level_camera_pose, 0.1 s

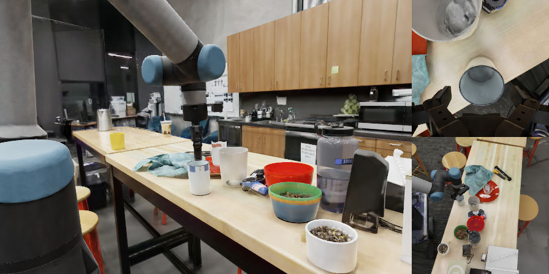R -34 171 753, 0 100 0, 6 0 -100, 85. Camera 291, -1 15 99, 100 5 0
R492543438500600500506500400085

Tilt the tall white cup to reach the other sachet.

R496541443501600498514498401085
